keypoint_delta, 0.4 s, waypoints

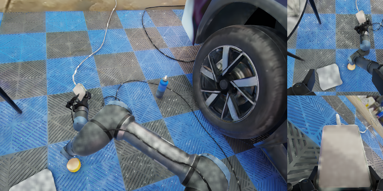R -272 999 721, -18 36 92, 61 -69 39, 73. L -375 357 198, -12 89 44, 95 -3 32, 88. Camera 1110, 12 78 61, 99 -15 0

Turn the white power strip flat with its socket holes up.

R502502500571484521431516481
